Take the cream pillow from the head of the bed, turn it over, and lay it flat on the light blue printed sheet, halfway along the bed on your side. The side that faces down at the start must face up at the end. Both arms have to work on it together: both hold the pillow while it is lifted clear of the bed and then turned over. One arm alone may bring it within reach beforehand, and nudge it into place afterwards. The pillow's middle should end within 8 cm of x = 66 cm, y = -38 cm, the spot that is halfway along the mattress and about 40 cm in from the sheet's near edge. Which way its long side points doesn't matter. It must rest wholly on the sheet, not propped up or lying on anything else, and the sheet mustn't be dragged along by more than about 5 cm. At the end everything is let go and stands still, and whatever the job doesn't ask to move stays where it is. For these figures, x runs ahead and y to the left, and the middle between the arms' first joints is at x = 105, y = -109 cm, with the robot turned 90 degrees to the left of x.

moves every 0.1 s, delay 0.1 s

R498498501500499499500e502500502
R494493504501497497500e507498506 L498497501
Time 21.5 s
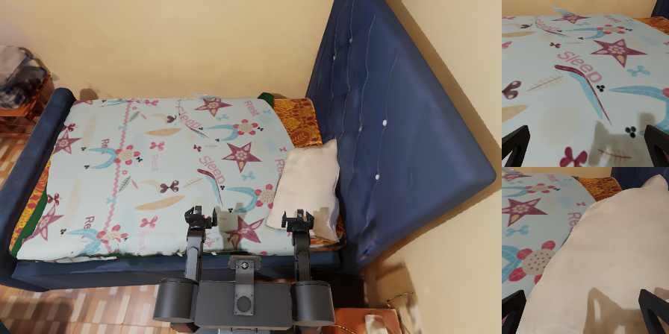C556 R555804392501537593600499500099e567812275 L445800395505534594600499495100e429813279

R488486508503494495500e515497513 L498497500
R480478513505490491500e524494522 L499498500
R476474514506488487500e532490528 L499498500
R471471512507486484500e537486533 L499498501
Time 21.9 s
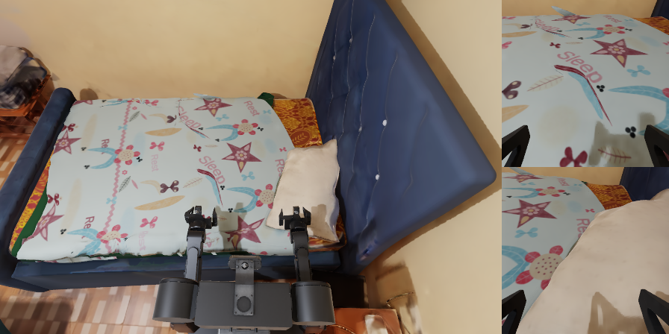C556 R550799395495535594599492509099e572811280 L445800395505534594600499495100e429813279

R467471509507484482500e541481536
R467474505507483480500e544476538
R469478502507482478500e546469540
R473486497506483475500e547463539
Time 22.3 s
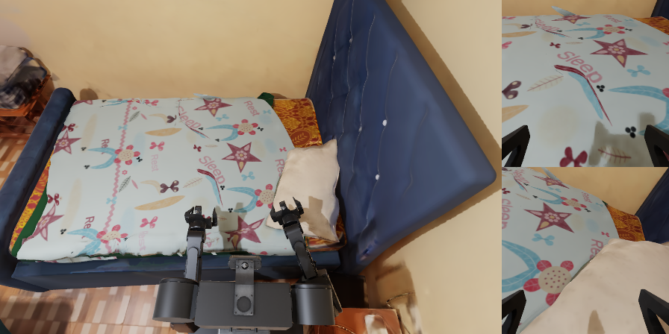C556 R538790399482530594590467528099e588803294 L445800395505534594600499495100e429813279

R480493492506484473500e547457537
R487501487504484473500e547451533
R500509485503486471500e546446528
R512514483502488470500e543442522
